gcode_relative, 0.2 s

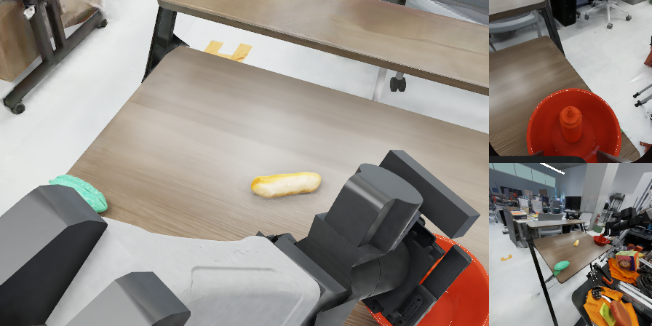R 480 -180 114, 75 -35 -57, -44 -90 -1, 61. Camera 98 -190 698, 58 31 -75, 47 -88 0

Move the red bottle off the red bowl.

G91 G1 X-1.9 Y-2.4 Z-6.0 A-0.2 B0.1 C0.8 S62.4
